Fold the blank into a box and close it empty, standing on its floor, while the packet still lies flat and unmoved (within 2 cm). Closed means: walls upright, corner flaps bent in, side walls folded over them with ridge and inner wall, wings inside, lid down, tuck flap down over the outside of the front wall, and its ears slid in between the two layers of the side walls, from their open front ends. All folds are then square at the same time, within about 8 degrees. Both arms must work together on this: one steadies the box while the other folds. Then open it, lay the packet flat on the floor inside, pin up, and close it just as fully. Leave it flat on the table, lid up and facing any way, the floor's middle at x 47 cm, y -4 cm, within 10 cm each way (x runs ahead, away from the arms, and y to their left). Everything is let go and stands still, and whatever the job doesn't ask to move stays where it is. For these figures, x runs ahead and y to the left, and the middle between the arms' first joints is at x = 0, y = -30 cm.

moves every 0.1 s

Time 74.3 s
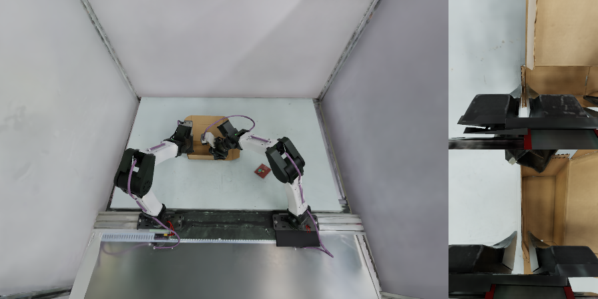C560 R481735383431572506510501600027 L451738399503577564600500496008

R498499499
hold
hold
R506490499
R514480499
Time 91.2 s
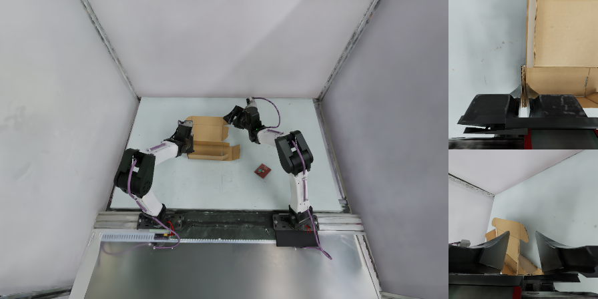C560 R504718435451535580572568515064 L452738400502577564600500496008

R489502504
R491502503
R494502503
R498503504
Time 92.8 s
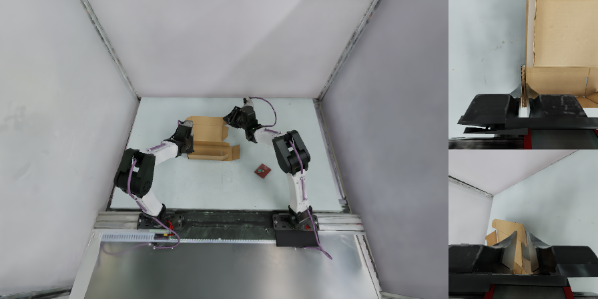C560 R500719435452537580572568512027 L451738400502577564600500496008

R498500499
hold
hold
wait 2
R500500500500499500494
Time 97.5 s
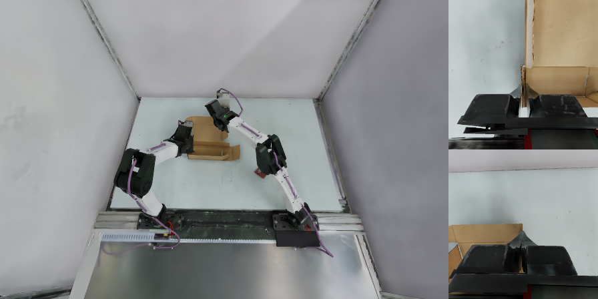C560 R497717435510557582599499489001 L452738399503577564600500495008

hold
hold
hold
R500499500500499500527
R500499500500499500527
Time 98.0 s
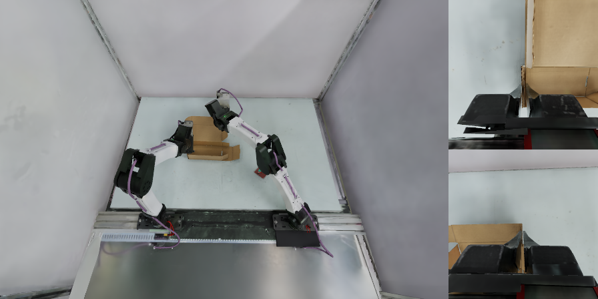C560 R497717435510557581599499489016 L451738399502577564600501496008

R500500500500499500521
hold
hold
hold
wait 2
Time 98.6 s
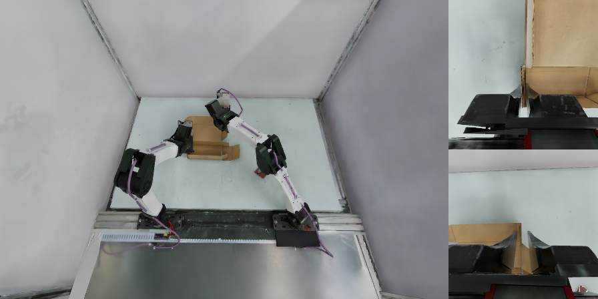C560 R497717435509557582599499489027 L451738400502577564600501496008

hold
hold
hold
hold
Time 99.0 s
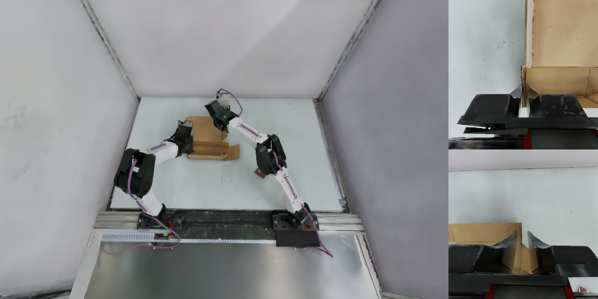C560 R496718434509557581599499490027 L451738400502577564600501496008

R501497500
R501497500
R501497500
R501497501
R501496501
R501496501
R500496501
R500496500
R500496500
R500496500
R500497500
R500497500
R500497500
R500497500
R500497500
R500497500
R500497500
R500497501
R500497500
R500497500
R500485497
R500473493
R500462490
R499453488
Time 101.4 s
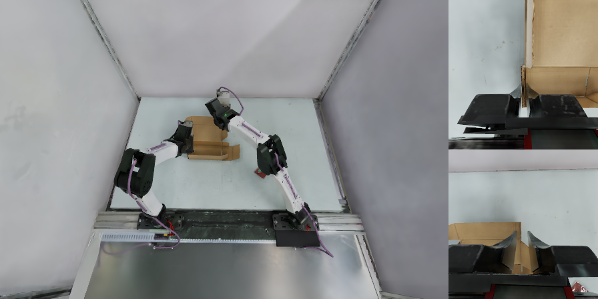C560 R497712434509557581599499490027 L451738400502577564600501496008

R497468475502499503540
R495488462501498504540
R496505462500499503540
R491510464502499506515
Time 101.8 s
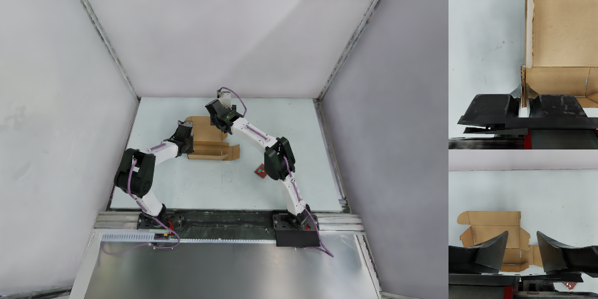C560 R497705423505557582600501493074 L451738400502577564600501496008

R488512469503499508510
R493516471502500507500
R493511486503500506510
R492509500504501506509
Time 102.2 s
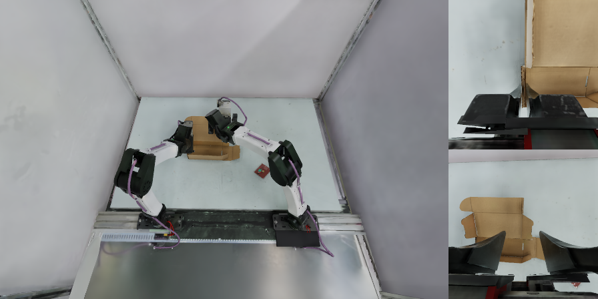C560 R495709414501557582600505496085 L451738400502577564600501496008

R495516508503502504506
R497523508501502502500
R499527508
R499527506
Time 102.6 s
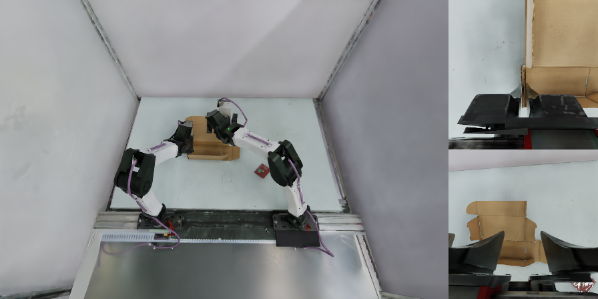C560 R494709415498554584599509496088 L451738400502577564600501496008

R499530505
R500533504497501498500
R501536505497501498500
R502540505496501497500
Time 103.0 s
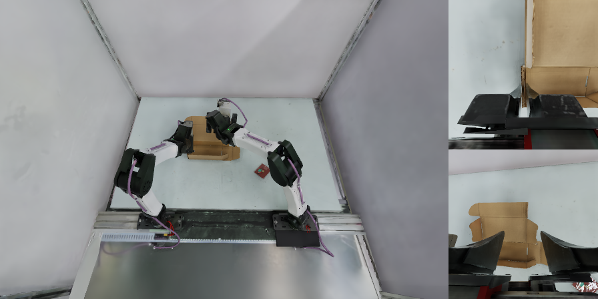C560 R493708416498552585599511496088 L451738400502577564600501496008

R502542505496501497500
R502542505496501497500
R503539504496501497500
R503535503496501497500
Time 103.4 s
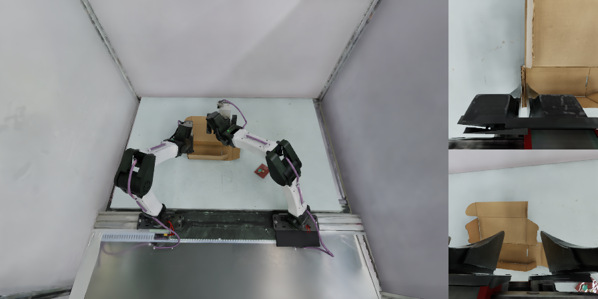C560 R493711417498552585599512496088 L451738400502577564600501496008

R503533503496501497500
R503532503495501496500
R503533502495501496500
R503533502495501496500
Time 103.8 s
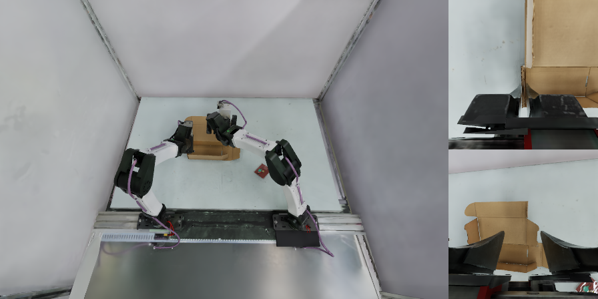C560 R493712417498552585599512496088 L451738400502577564600501496008

R503529502496501497500
R502519501497501498500
R501506500
R499498500
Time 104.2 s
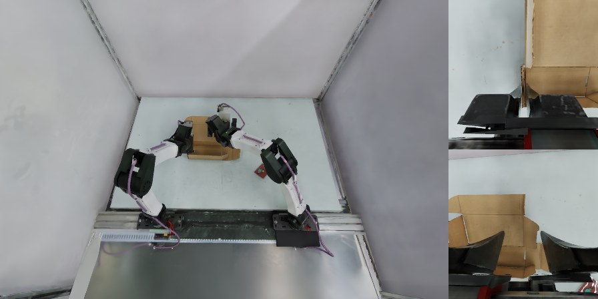C560 R494721418500556583600507494088 L451738400502577564600501496008

R499496500
R499496500
R499496500
R499496500
R499496500
R499496500
R499496500
R499496500
R499496500
R499497500
R499497500
R500497500
R500497501
R500497501
R500497501
R500496501501500498494
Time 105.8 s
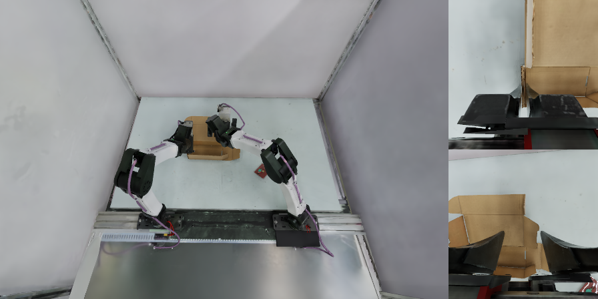C560 R494720418500556583600508494087 L451738400502577564600501496008

R500495502501501496494
R500495502501503493488
R501498502500504489488
R502507499498505486488
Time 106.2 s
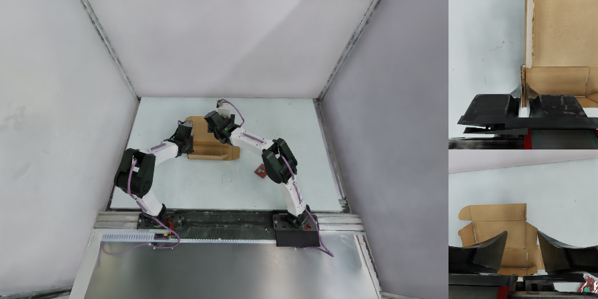C560 R494714420502553585599509492074 L451738400502577564600501496008

R502519495496504483488
R505526493495503485488
R508525493495502487488
R509520495496502491488
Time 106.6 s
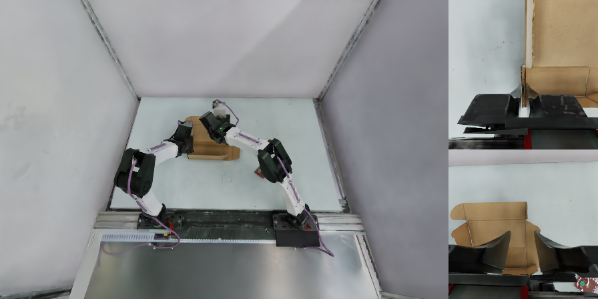C560 R493715419509553584599500489056 L451738400502577564600501496008

R506515497498501493488
R504514498498501494488
R504515498498501494488
R503514498498500495488
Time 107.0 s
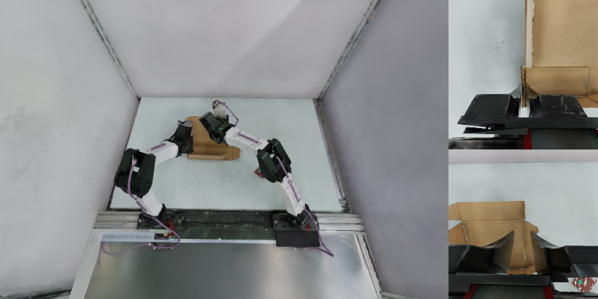C560 R494717419512554584599497488039 L451738400502577564600501496008

R502511497498500496488
R500505498499499498488
R500501498500500499488
R500500499500500500488
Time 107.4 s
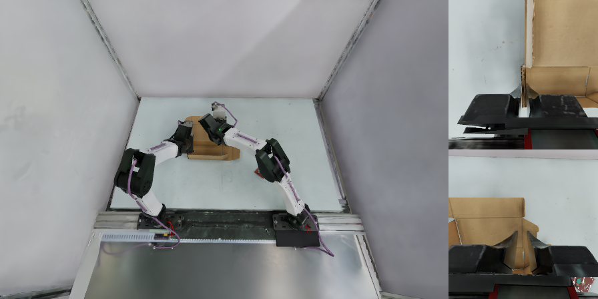C560 R494719419513554583599494488022 L451738400502577564600501496008

R500500500500500500488
R501501500500500500489
R500501500500500500491
R500500500500500500494
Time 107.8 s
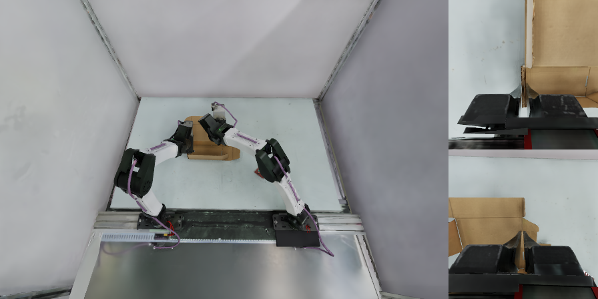C560 R494719419513554583599494488005 L451738400502577564600501496008

R501501500500500500495
hold
hold
hold
R500501500500500500531
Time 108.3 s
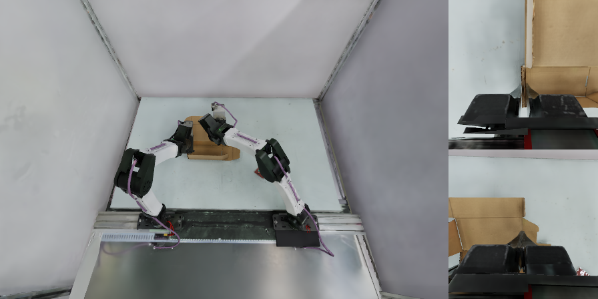C560 R494719419513554583599494488003 L451738400502577564600501496008

R500501500500500500531
R500501500500500500525
hold
hold
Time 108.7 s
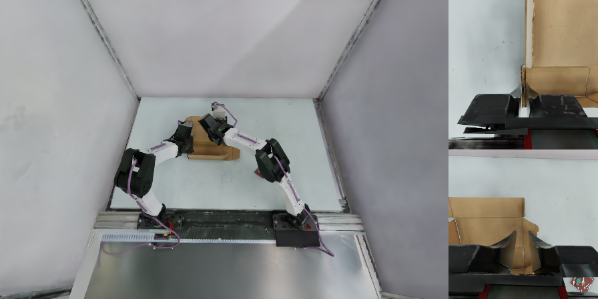C560 R494719419513554583599493488031 L451738400502577564600501496008

hold
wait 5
R501495498500499502540
R501490495500498504540
R501485492500498506540
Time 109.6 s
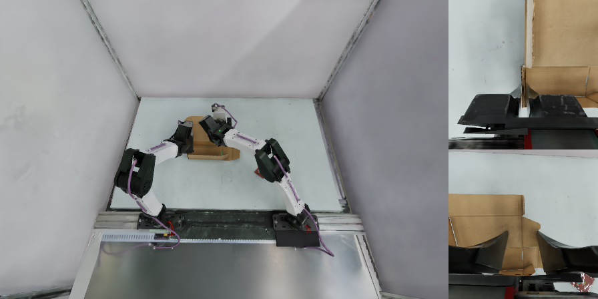C560 R495722418514555582599492489072 L451738400502577564600501496008

R499474492501497509515
R497468496503496515510
R496467500504494520500
R496473503504494523500
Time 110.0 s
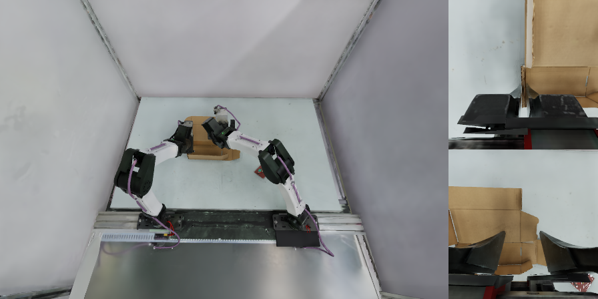C560 R496721414508557582600497492084 L451738400502577564600501496008

R495479506504493524500
R494485510504495521500
R492487510504496517500
R488485509504496514500
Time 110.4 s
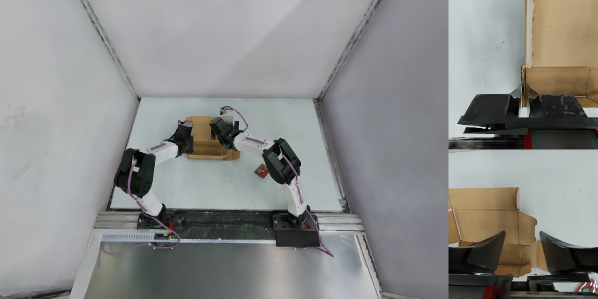C560 R497724416499557582600509495084 L451738400502577564600501496008

R488482507504497512500
R492485506503498510500
R495488507502498509500
R497491507502499509500
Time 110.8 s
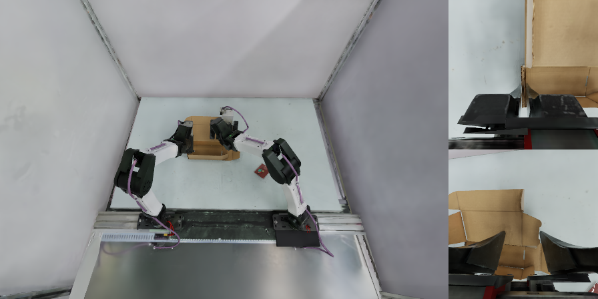C560 R496724416495555583599513497084 L451738400502577564600501496008

R497494507501499508500
R497494506501499508500
R496492505501499507500
R496493504501499506500
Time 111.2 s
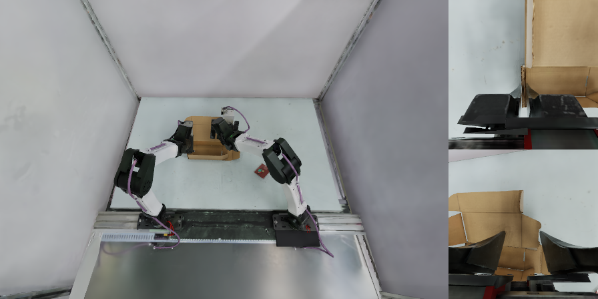C560 R496724417494555584599515497084 L451738400502577564600501496008

R496492503500499506500
R497493503500499505500
R497493503500499505500
R498493503500499505500
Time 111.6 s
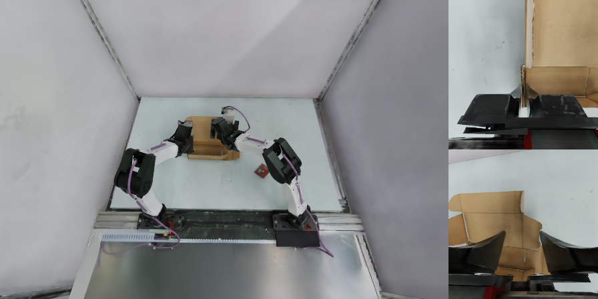C560 R495724418492555583599517498084 L451738400502577564600501496008

R498493502501499504500
R498493501
R498494500
R499494499
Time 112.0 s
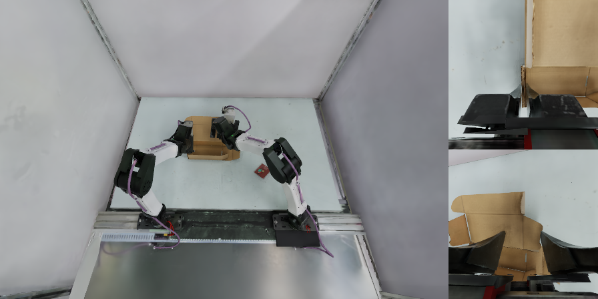C560 R495724418490555583598520498084 L451738400502577564600501496008

R500494500
R500494499
R500494500
R500495500
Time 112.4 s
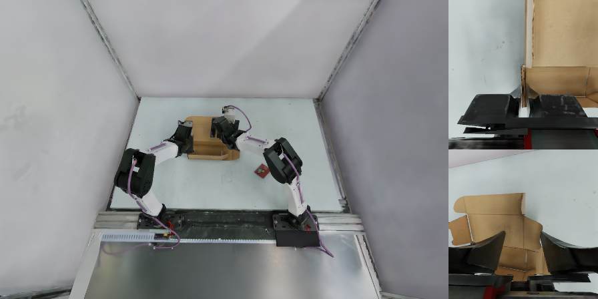C560 R495723418490554584598520499084 L451738400502577564600500496008

R500497500
hold
hold
hold
R508499499500498507500
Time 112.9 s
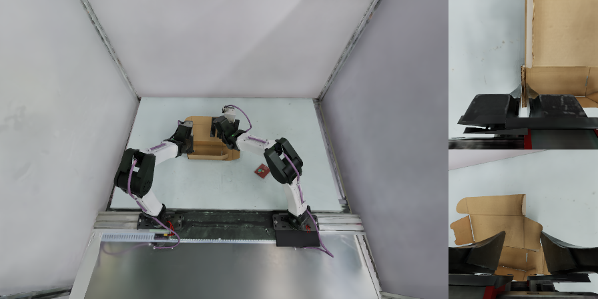C560 R495722418489554584598521499084 L451738400502577564600500496008

R516497498501496514500
R515496499501496513500
R509491506502495519478
R498489508504492524478
